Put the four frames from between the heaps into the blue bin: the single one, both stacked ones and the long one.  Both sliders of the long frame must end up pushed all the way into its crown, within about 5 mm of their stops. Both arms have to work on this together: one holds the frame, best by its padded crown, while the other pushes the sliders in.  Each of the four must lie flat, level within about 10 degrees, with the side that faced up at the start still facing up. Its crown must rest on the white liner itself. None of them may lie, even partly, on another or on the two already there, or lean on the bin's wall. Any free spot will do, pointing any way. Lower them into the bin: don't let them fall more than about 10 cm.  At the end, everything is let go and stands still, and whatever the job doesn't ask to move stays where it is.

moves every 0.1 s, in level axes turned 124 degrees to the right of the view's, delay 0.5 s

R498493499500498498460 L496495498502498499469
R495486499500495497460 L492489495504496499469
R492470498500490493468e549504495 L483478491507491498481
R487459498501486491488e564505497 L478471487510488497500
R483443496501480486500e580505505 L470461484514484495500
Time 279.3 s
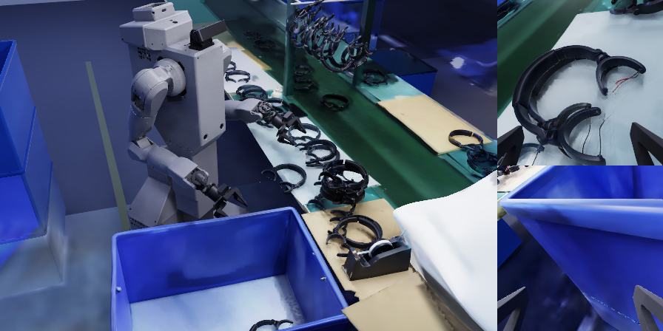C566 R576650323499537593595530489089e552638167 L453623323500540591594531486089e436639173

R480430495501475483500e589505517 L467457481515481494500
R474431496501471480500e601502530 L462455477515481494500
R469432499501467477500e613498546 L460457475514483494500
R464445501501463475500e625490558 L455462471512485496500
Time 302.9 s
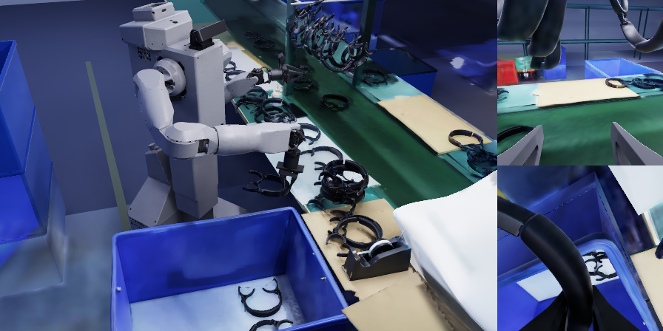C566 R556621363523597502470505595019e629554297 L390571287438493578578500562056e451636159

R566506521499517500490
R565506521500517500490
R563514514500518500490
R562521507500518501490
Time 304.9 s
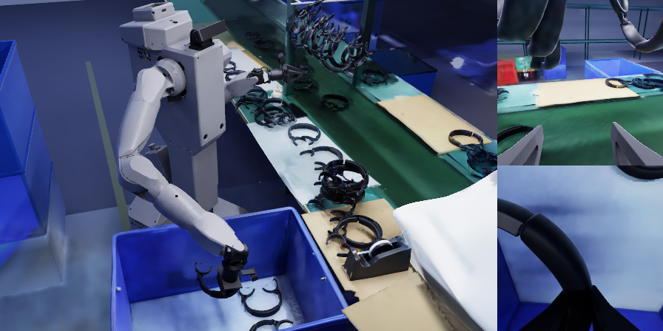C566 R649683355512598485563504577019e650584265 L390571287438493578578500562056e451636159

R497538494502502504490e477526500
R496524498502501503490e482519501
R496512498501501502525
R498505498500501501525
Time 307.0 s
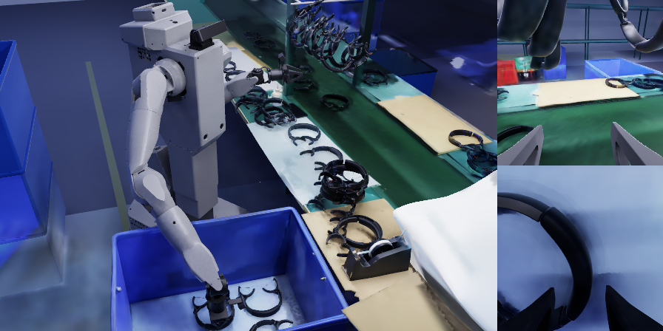C566 R650718349498600495567505574043e640603261 L390571287438493578578500562056e451636159

R475437521502484499500
R468441523501482500500
R465442526501481500500e500485513
R464441526502480500500e497487515
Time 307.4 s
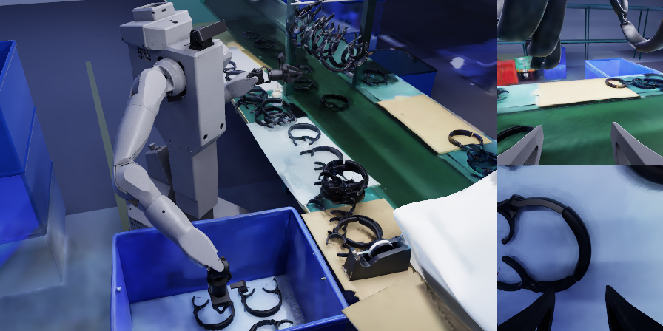C566 R648695351500600499564501577043e651592256 L390571287438493578578500562056e451636159

R463443526502480501500
R461447523500479501500
R461445526501479500500
R460442527502480500500
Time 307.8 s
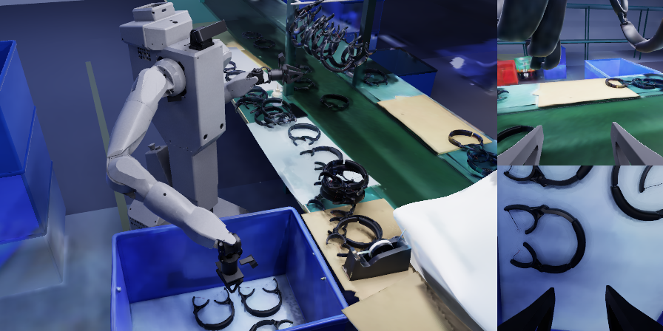C566 R637671358501600499543501590043e655582258 L390571287438493578578500562056e451636159

R454446522502480500500
R449451516501480500500
R440464504500482500500
R435474495501485500500
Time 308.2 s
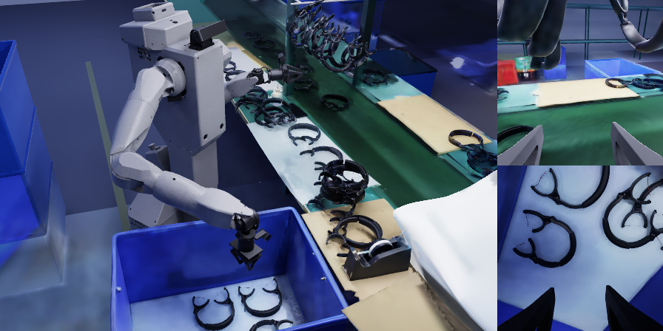C566 R623651367500600499516501599043e653577265 L390571287438493578578500562056e451636159

R432484486500487500500
R433489482500488500500
R433490481500488500500
R433490481500488500500
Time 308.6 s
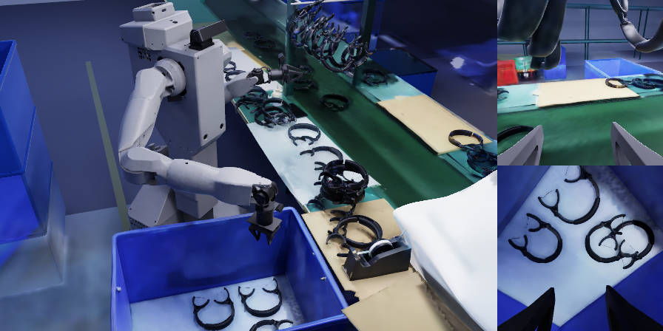C566 R604630373500600501489499599043e649572274 L390571287438493578578500562056e451636159

R432489482500489501500e480491523
R431489482500489501500e477487526
R433485483501489500500
R432482485502489500500
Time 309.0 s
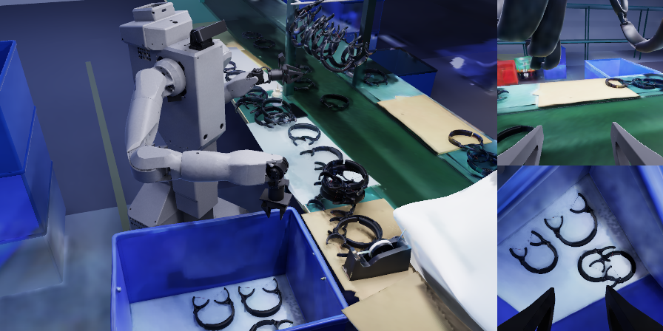C566 R578626366500600500473500596043e643571280 L390571287438493578578500562056e451636159

R431486483501488500500
R430490482500488500500e463487529
R429493486500489501500e458483530
R429489493502490501500
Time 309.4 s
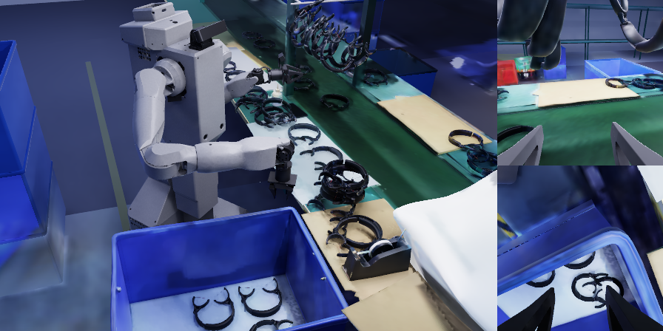C566 R553623359500600499459501591043e635569289 L390571287438493578578500562056e451636159

R427487503504491502500
R428494506503491502500
R428499508502491502500e441490523
R427501508502492502500e438489520
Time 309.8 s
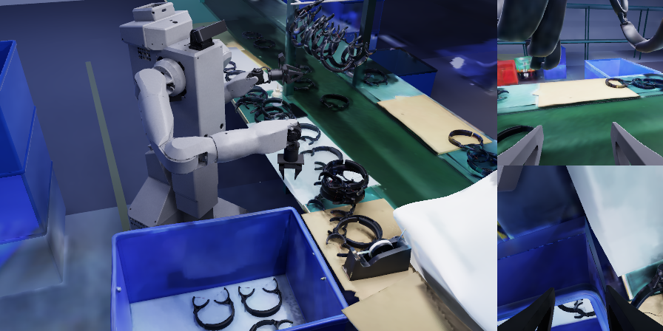C566 R527621351500600498445502584043e621567299 L390571287438493578578500562056e451636159

R426498510503492502500
R421494512504491503500e430495513
R419497511503491503500e427496509
R418499510502491502500e423497505
